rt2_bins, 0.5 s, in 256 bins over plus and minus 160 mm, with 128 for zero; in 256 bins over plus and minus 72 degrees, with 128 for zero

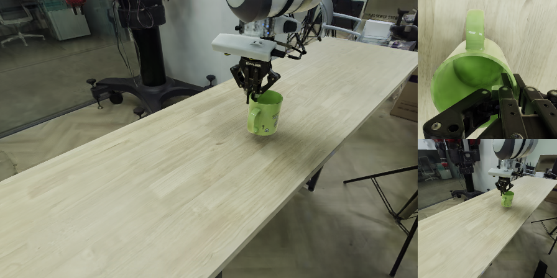R 601 -125 108, 0 1 -100, 99 15 0, 7. Camera 286 338 413, 57 -54 -62, -70 -71 -4

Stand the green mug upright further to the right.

0 128 128 128 128 128 128 255
